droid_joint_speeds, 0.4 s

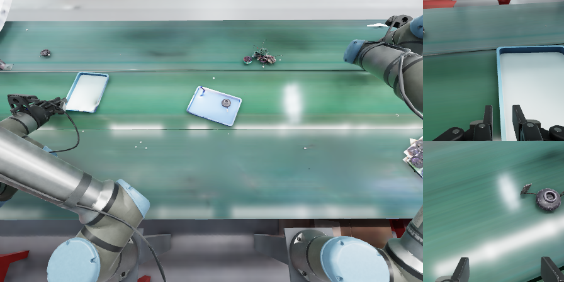R joints -107 -138 -74 -26 89 3, 798 -706 68, 52 -19 -84, -34 -94 0, 76. L joints -30 -131 -123 16 38 50, 577 640 34, 86 -11 -50, -12 -99 0, 24. Camera 75 8 749, 40 0 -92, 0 -100 0

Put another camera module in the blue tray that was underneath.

[-0.19, -0.38, 0.66, -0.26, 0.09, -0.17, 0.14, -0.22, 0.14, 0.39, -0.38, 0.42, -0.35, 0.39]
